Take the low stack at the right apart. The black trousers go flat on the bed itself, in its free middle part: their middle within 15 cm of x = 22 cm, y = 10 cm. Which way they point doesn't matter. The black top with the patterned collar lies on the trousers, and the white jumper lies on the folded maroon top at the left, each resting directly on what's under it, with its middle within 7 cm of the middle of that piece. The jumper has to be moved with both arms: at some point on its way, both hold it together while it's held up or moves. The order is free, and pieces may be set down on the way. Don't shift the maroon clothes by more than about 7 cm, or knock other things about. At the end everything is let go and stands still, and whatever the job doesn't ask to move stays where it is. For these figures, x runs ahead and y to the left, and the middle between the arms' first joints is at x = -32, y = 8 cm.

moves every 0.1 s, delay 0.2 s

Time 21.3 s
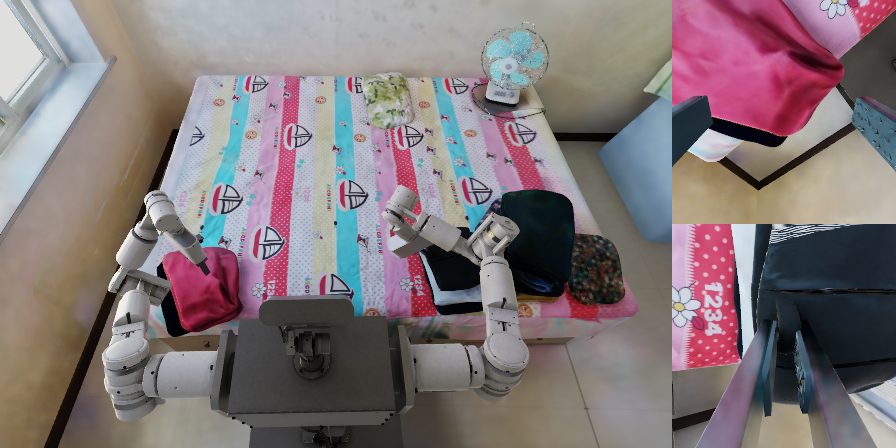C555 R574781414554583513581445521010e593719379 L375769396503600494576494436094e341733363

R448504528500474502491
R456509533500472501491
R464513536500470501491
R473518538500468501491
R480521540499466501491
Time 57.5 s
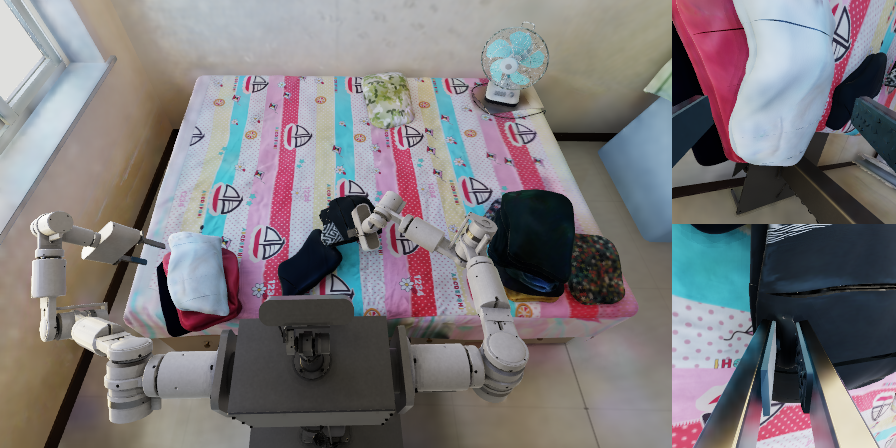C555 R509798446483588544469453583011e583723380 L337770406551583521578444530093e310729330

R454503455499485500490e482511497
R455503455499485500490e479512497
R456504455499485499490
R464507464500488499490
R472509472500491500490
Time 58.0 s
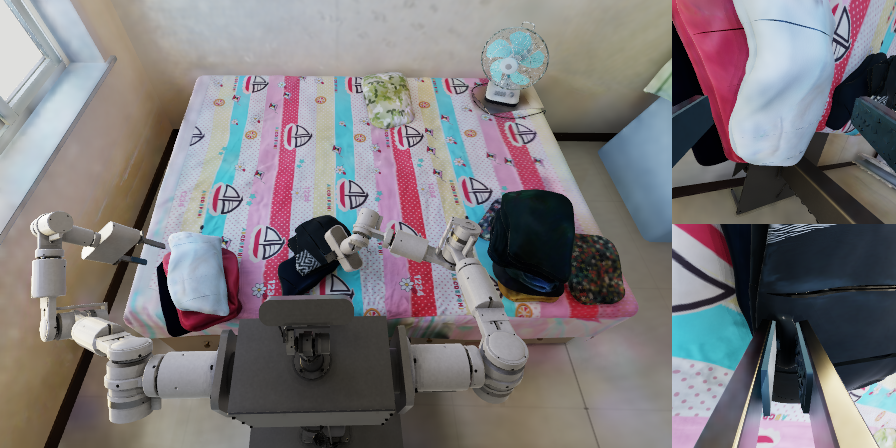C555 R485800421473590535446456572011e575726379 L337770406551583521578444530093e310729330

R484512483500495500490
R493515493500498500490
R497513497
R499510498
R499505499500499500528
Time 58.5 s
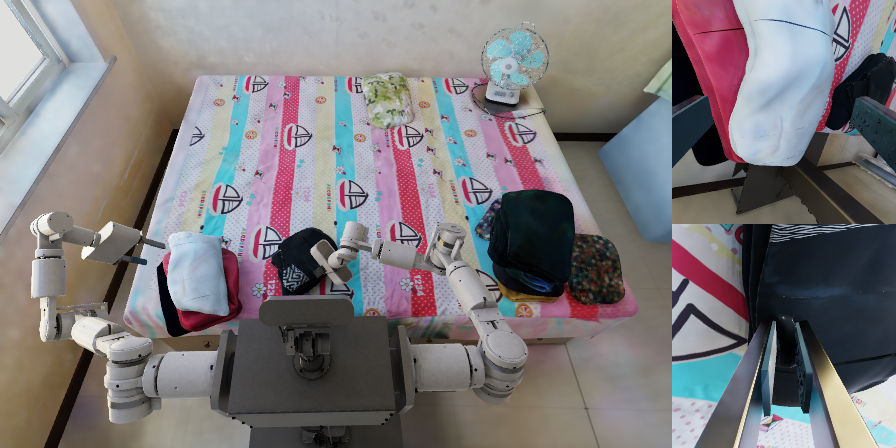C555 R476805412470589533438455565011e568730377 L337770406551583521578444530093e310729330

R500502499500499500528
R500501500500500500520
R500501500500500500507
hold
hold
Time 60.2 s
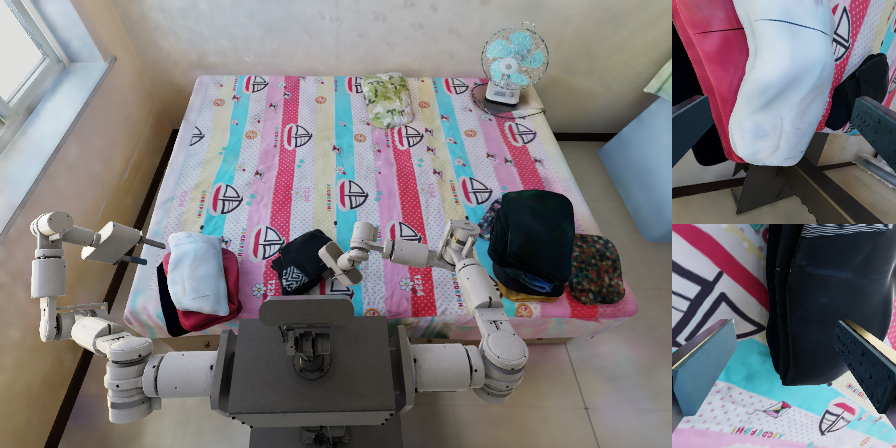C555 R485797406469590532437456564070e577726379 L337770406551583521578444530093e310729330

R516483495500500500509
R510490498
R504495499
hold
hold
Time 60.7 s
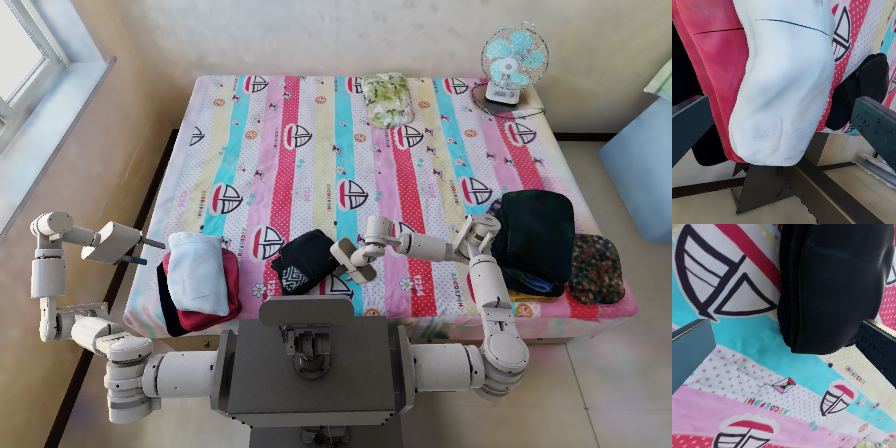C555 R494788404470590532437456564094e586720380 L337770406551583521578444530093e310729330

hold
hold
hold
hold
hold
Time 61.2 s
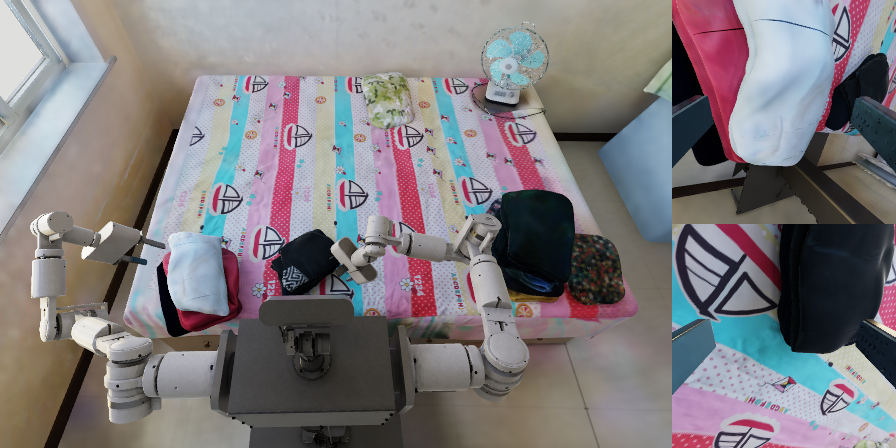C555 R494788404470590532437456564094e586720380 L337770406551583521578444530093e310729330

hold
hold
hold
hold
hold
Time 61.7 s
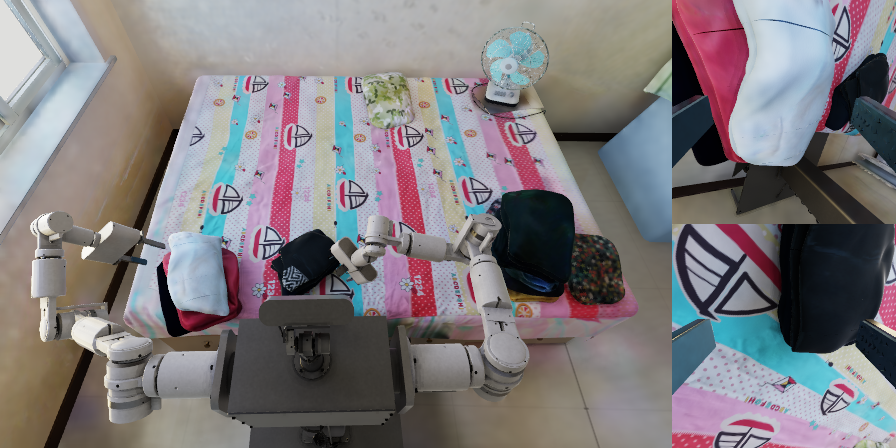C555 R494788404470590532437456564094e586720380 L337770406551583521578444530093e310729330

hold
hold
hold
hold
hold
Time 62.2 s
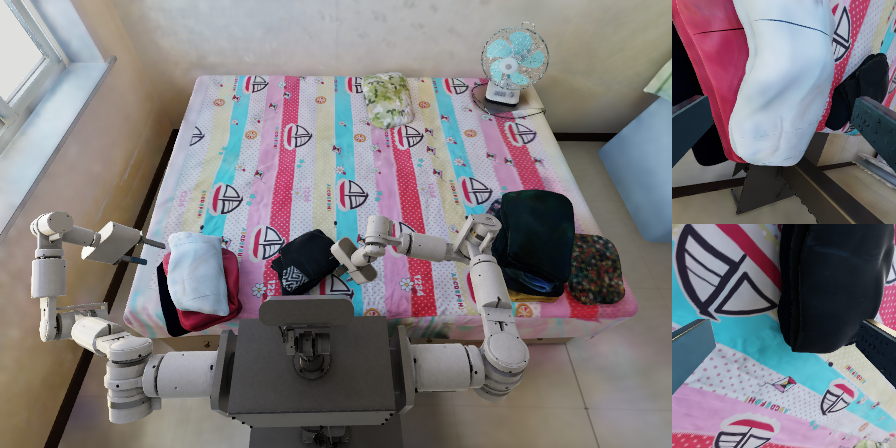C555 R494788404470590532437456564094e586720380 L337770406551583521578444530093e310729330

done
